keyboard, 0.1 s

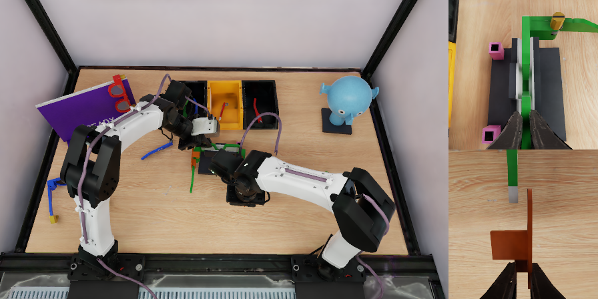R 67 885 343, 1 99 12, 100 0 -7, 11. L -39 857 513, 64 77 -2, -5 2 -100, 7. Camera 964, 1 87 50, 100 -1 0

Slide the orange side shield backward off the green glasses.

R> d11 f3 w3 x11 L> d2 r3 w1 x6
